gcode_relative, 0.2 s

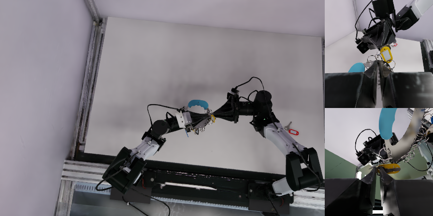R 285 -14 225, -5 99 -10, -55 -11 -83, 2. L 271 34 216, 37 -91 19, -93 -37 2, 2. Camera 11 173 1369, 23 3 -97, 11 -99 0

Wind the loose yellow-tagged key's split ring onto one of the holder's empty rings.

T1 G91 G1 X-1.9 Y-0.2 Z-0.6 A0.0 B0.0 C0.0 S0.0
T2 G91 G1 X0.0 Y0.0 Z0.0 A0.0 B0.0 C0.0 S0.0
